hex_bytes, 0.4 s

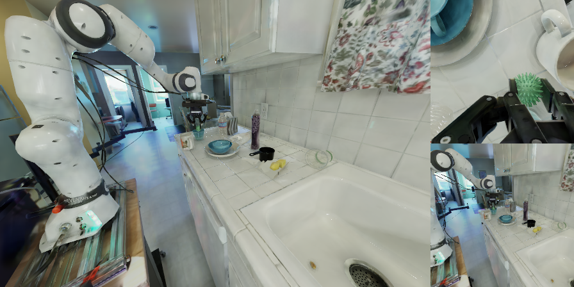R -129 239 867, -1 100 1, -100 -1 2, 31. Camera 585, -3 38 92, 100 7 0

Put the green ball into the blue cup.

5C28667C6800800800FFD
